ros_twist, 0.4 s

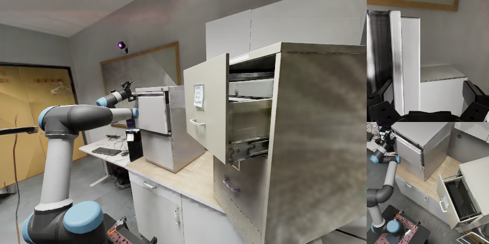R 611 369 677, 95 -7 31, -31 3 95, 85. Camera -163 -590 669, 80 55 -23, 55 -83 -6

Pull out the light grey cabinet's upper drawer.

twist: {linear: {x: -0.050, y: 0.003, z: 0.000}, angular: {x: 0.00, y: 0.00, z: 0.00}}
gripper: {position: 0.085}
